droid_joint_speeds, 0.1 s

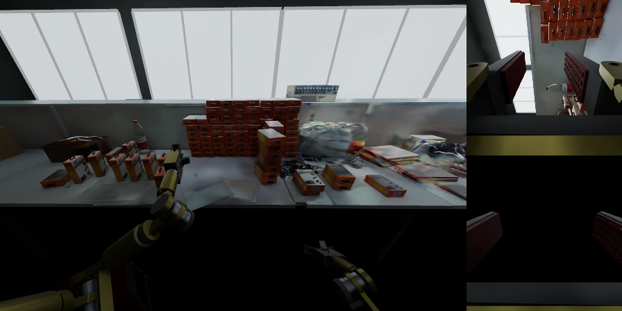R joints -102 90 -104 101 -19 -44 -158, 560 -431 -223, 74 -2 -67, -2 -100 0, 83. L joints -121 -94 149 -105 57 84 32, 680 257 305, 98 19 0, 0 0 -100, 40. Torso joints 54. Base. Head 0 26. Camera 52 1 593, 89 1 -45, 0 -100 -1

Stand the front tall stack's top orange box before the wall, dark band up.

[0.00, 0.00, 0.00, 0.00, 0.00, 0.00, 0.00, 0.00, 0.00, 0.00, 0.00, 0.00, 0.00, 0.00, 0.00, 0.53, 0.000, 0.003, -0.049, -0.05, 0.00, 0.00]
